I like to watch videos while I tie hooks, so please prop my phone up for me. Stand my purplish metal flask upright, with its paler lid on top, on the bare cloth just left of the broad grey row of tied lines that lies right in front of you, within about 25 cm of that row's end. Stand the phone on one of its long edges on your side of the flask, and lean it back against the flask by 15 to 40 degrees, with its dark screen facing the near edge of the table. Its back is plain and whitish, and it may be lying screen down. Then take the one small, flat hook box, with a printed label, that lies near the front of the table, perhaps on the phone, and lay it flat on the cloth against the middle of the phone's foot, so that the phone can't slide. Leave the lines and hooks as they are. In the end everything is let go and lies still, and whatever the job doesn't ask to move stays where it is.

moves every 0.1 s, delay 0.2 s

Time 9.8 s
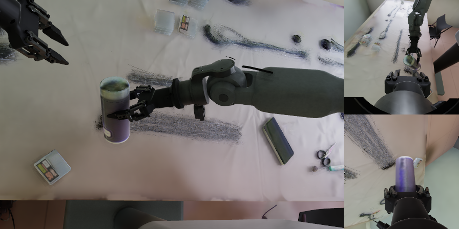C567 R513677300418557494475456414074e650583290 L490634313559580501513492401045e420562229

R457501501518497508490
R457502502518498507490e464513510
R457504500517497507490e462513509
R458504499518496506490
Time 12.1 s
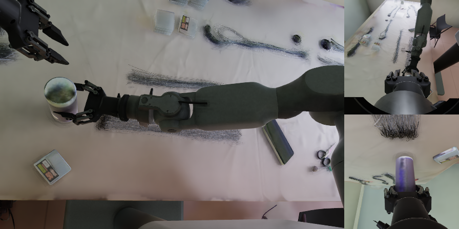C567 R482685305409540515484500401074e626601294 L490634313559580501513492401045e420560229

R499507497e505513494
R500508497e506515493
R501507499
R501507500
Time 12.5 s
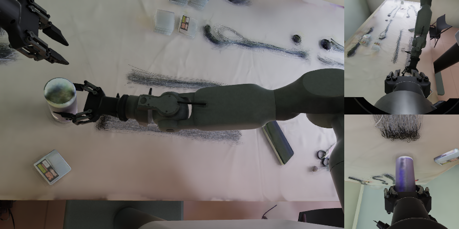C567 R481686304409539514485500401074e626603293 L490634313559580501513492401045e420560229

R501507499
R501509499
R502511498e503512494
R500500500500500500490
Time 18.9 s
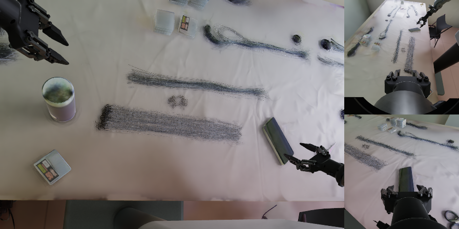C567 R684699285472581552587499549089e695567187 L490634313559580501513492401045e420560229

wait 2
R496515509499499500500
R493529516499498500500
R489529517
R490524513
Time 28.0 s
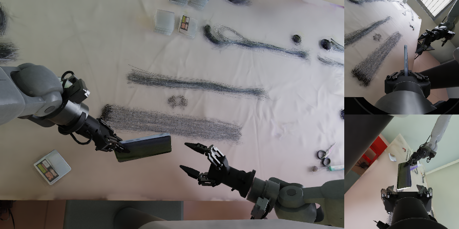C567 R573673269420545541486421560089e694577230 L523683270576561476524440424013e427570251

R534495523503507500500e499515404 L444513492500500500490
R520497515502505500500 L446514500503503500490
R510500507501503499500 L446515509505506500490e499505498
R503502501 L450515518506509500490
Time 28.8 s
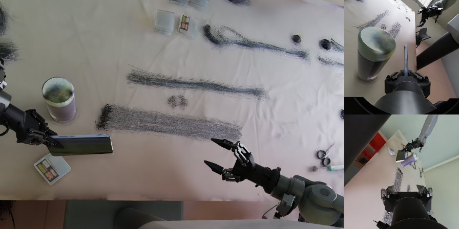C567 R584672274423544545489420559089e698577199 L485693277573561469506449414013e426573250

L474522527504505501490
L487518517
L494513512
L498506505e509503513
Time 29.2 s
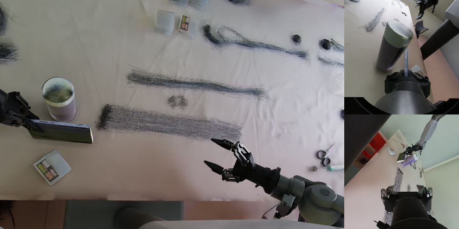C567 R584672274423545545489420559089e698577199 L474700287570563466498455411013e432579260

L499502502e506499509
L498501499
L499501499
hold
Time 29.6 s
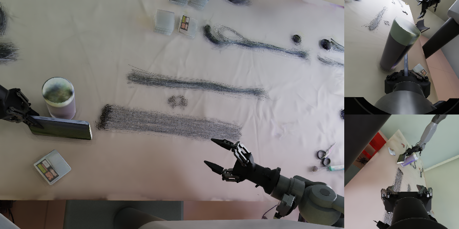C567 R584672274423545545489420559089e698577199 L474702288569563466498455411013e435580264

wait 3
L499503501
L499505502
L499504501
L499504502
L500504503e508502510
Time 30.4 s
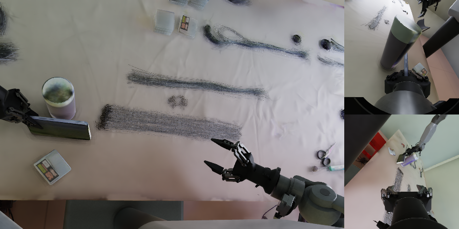C567 R584672274423545545489420559089e698577199 L473703288569564466498454411013e436581265

L500504502e508501511
L498503501499500501490
L498502500
hold
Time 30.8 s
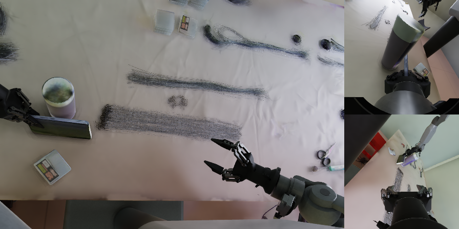C567 R584672274423545545489420559089e698577199 L473704289569564466498455411013e437582267

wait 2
L499501499499500500528
L499501499499500500528
L500500500500500500522
L501500501500500500506
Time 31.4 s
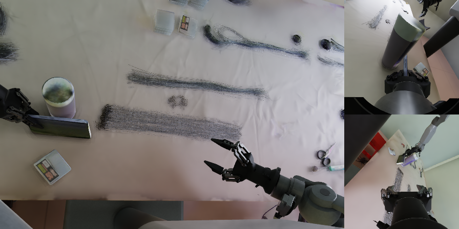C567 R584672274423545545489420559089e698577199 L473705289569563466498454411035e438582268

hold
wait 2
L485487507
L471473514
L470470514503496503500
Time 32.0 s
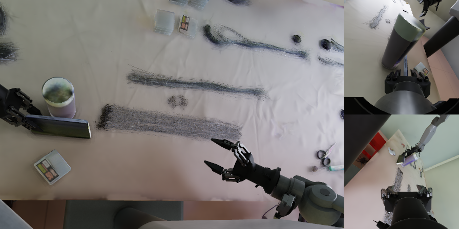C567 R584672274423545545489420559089e698577199 L472703289569562464497452412040e437580267

L479473505504494505500
L497478487504492507500
L511482479505490510500
L521481472504489509500
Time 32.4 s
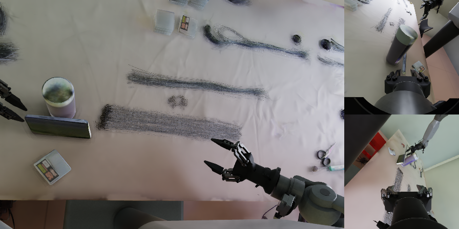C567 R584672274423545545489420559089e698577199 L461693292566571474510458410040e430571256

L525481472505490508500
L520484473505490508500
L522490484504494504500
L531493493505497501500e503474497
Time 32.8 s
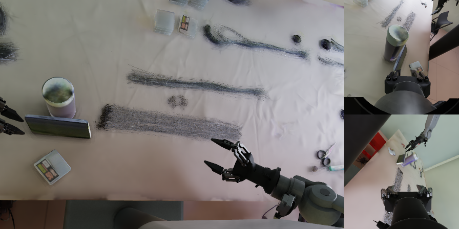C567 R584672274423545545489420559089e698577199 L466687280555583490533468411040e420560231

L514493491504495505500e508443519
L504503474503491510516e510445509
L511513468504489511516
L520516465503490510525
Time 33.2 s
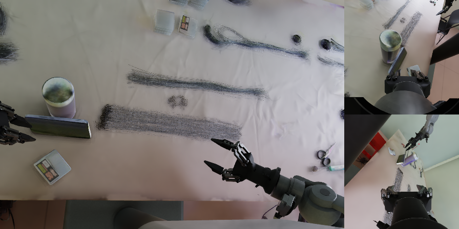C567 R584672274423545545489420559089e698577199 L470686278548588502543478413045e420554223

L521517466503490510517
L521518467504489509526
L521518468504489509518
L518513475502492506514
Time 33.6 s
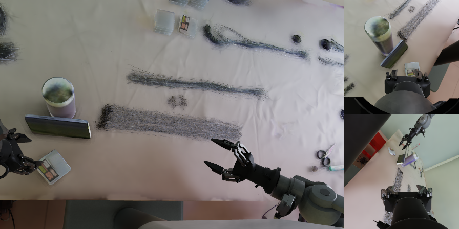C567 R584672274423545545489420559089e698577199 L475694267531594516560494420075e421548223

L515507482500496503506
L506503492
L505501495
L502500498
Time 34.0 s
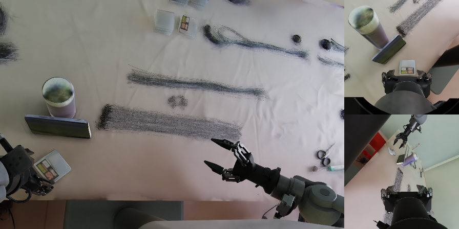C567 R584672274423545545489420559089e698577199 L479698260523595521567500425089e420552222

L501500499
L501500498
hold
hold
hold
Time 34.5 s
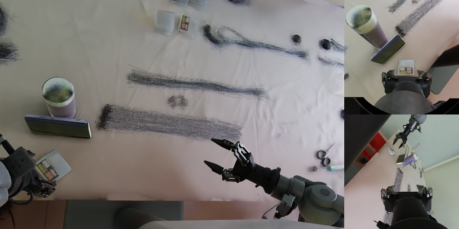C567 R584672274423545545489420559089e698577199 L479698259523595520567500425089e420553221

hold
L505515503501499500500
L509530506
L507532506
L503527508501498500500
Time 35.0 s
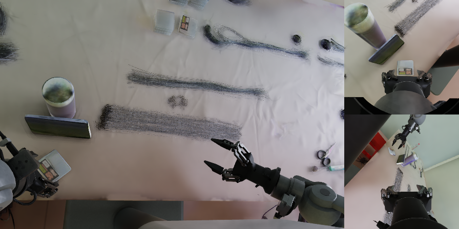C567 R584672274423545545489420559089e698577199 L482704260523595521567500426089e419560219

L501518506
L500511504
L498504504
L498501503
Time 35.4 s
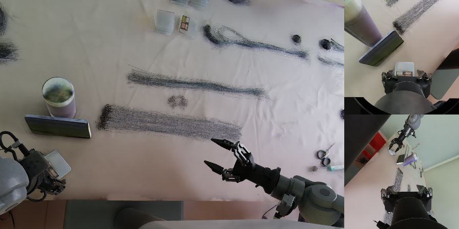C567 R584672274423545545489420559089e698577199 L484712261523595522568500427089e418574213

L497500502500500500460
L497500502500500500460
L497500503500500501460
L498500502500500501460
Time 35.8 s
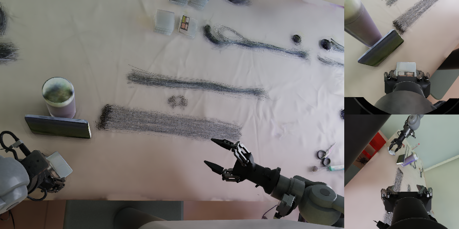C567 R584672274423545545489420559089e698577199 L484712261523595521568500427076e418575213

L499500501500500500460
L499500501500500500460
L499500500
hold
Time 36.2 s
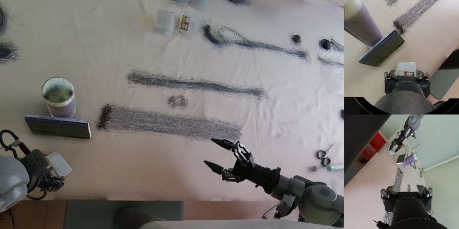C567 R584672274423545545489420559089e698577199 L483712262523595521568500427076e418574213

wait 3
L500491501500497500490
L500482502500493500490
L504486504501489499490
L505495504500485499490
L505500503499482499490
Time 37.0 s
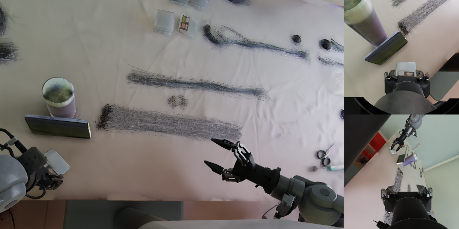C567 R584672274423545545489420559089e698577199 L482708264520595525576501435076e418572214

L504500505500482499490
L505500505501483499490
L504500505501483499490
L505500505500482499490
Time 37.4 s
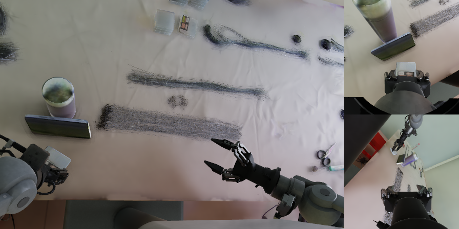C567 R584672274423545545489420559089e698577199 L482708266512595529590501457076e418575213

L504500506500481499490
L506500508501482499490
L504501508501482499490
L505503511500487499490
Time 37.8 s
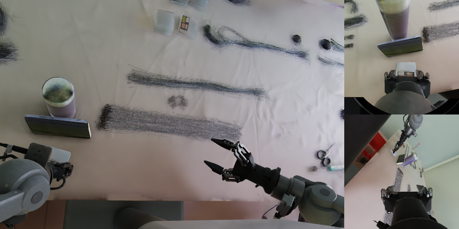C567 R584672274423545545489420559089e698577199 L482709267504595531599501484076e418583210

L503506513500492499490
L501506513501496500490
L500506510e505516494
L501503506
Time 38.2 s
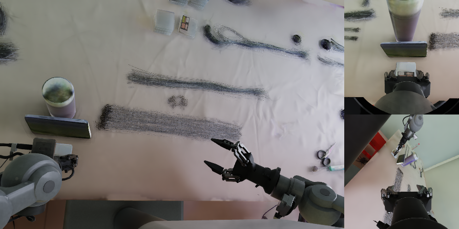C567 R584672274423545545489420559089e698577199 L483711272500595531600501498076e420591207

L499501502
hold
hold
hold
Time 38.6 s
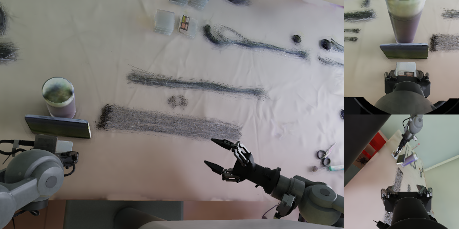C567 R584672274423545545489420559089e698577199 L483711273500595532600501498076e421594206

hold
L501501504
L501501506500499499490
L501501507
L500500505
L501500505
L501500506
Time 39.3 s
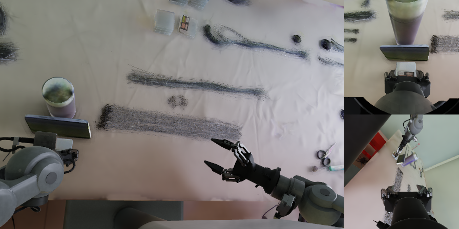C567 R584672274423545545489420559089e698577199 L483712275500595532600500499076e421596206

L501501505500499500490
L500500503
L500500503e499499505
L500500502
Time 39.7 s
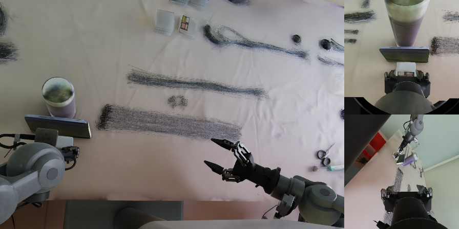C567 R584672274423545545489420559089e698577199 L484712277500595532600500499076e422597206

hold
hold
hold
L500500501500500500515
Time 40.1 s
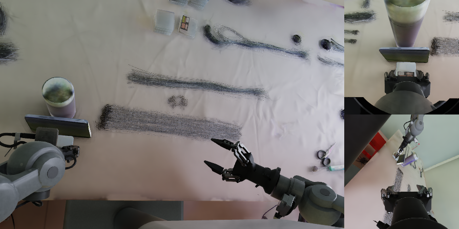C567 R584672274423545545489420559089e698577199 L484712277500595531600500499076e422597207

L500500501500500500515
L500500500500500500512
hold
hold
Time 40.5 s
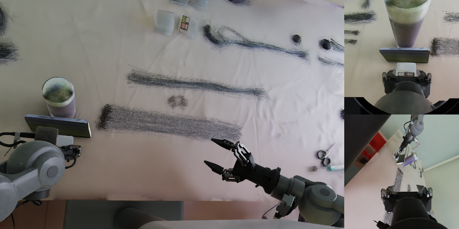C567 R584672274423545545489420559089e698577199 L483712277500595532600500499089e421596207

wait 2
L501483494
L501466488
L502457485
L504457481
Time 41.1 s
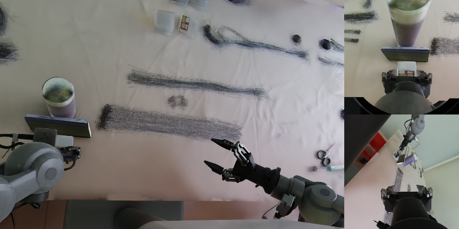C567 R584672274423545545489420559089e698577199 L483706275500595531600500500089e420588209

L504461480
L505464481
L503475484
L503483489
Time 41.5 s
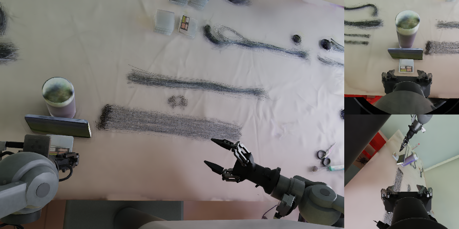C567 R584672274423545545489420559089e698577199 L483689268500595532600500500089e418565216

L502492495
L502497499
hold
hold
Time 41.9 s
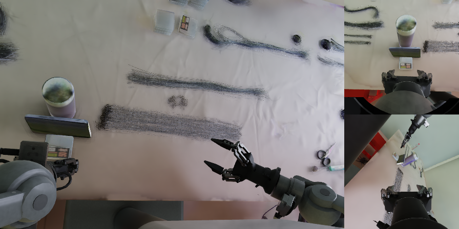C567 R584672274423545545489420559089e698577199 L483685265500595532600500499089e419554220

hold
hold
hold
hold
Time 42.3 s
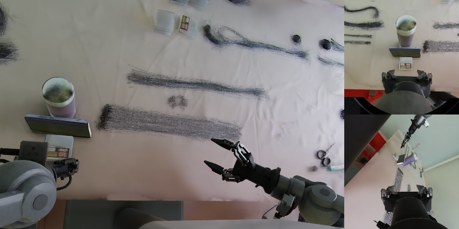C567 R584672274423545545489420559089e698577199 L483685265500595532600500499089e419554220

hold
hold
hold
hold
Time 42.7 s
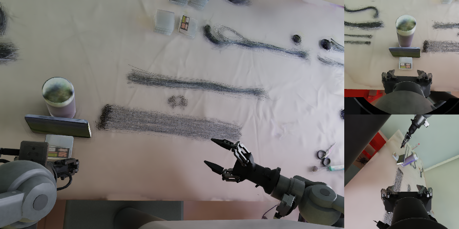C567 R584672274423545545489420559089e698577199 L483685265500595532600500499089e419554220

hold
hold
hold
hold
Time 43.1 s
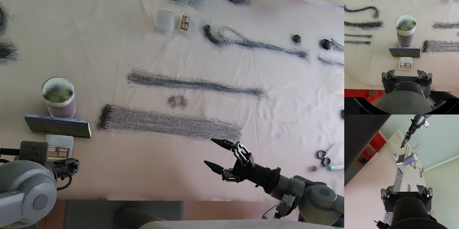C567 R584672274423545545489420559089e698577199 L483685265500595532600500499089e419554220

done
